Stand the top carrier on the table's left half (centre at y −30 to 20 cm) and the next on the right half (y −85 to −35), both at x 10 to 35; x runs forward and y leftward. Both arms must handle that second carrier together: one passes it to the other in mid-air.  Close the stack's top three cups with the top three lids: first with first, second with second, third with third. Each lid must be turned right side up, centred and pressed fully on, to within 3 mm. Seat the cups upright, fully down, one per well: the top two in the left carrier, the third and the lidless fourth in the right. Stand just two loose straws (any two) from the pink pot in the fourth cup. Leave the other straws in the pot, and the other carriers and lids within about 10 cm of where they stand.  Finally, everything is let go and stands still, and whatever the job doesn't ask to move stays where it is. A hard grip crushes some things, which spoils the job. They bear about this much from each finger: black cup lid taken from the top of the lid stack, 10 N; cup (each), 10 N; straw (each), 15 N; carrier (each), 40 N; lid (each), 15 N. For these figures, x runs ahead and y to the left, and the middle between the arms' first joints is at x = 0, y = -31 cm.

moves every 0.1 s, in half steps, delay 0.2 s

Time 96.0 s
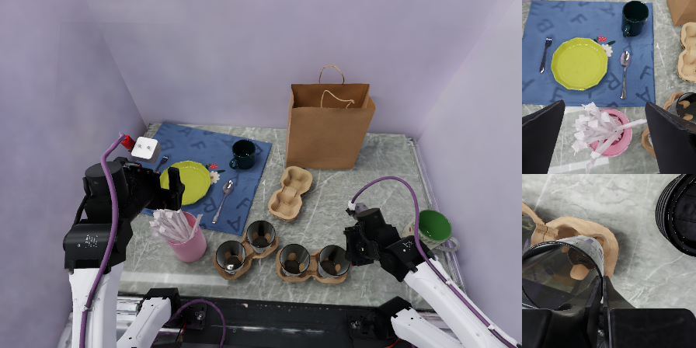C557 R561706319478587544597513521004 L442645345521544587597499476086

R500494502
R500494502
R500496500
hold
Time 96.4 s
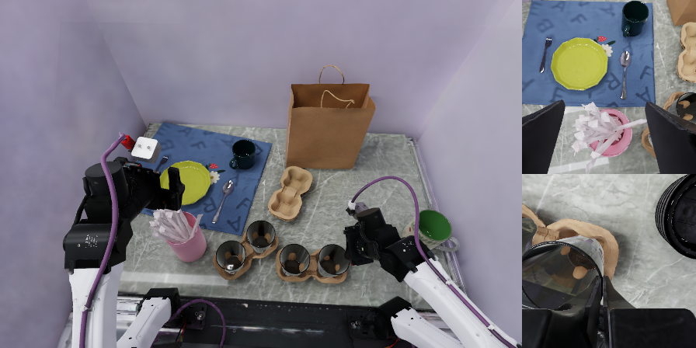C557 R561706319478587545597514521004 L442645345521544587597499476086

R498502500
R498506502502498500500
R498510502
R498514502
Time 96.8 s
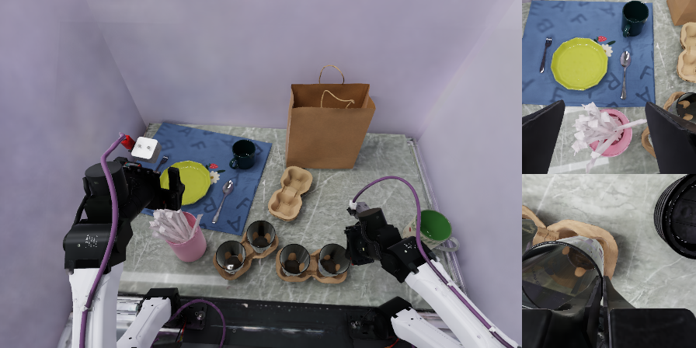C557 R561706320478586546597514521004 L442645345521544587597499476086

R500514500
R500514498
R500510498
R500506500
